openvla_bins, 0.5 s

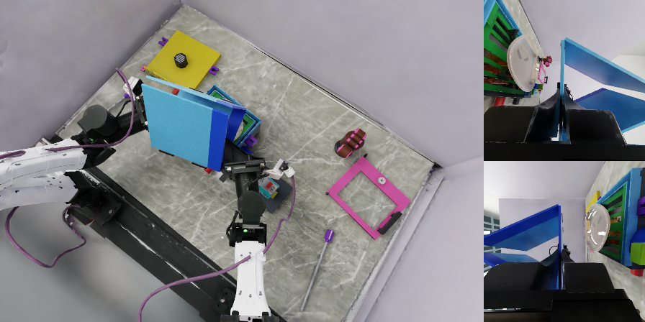R -33 -44 681, -11 -96 26, 1 26 97, 6. L -168 -117 701, 91 -40 10, -1 -26 -97, 5. Camera 883, 0 -25 -97

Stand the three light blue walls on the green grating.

134 131 129 127 129 128 76 128 128 128 128 128 128 0
